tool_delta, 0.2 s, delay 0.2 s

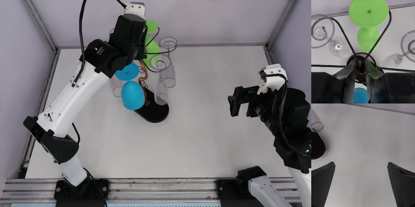R 261 618 397, -19 32 93, 98 -1 20, 90. L -74 576 564, 12 48 87, 99 1 -14, 13. Camera 958, -2 86 51, 100 3 0

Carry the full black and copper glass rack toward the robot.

R500500500 L514566502474505509487
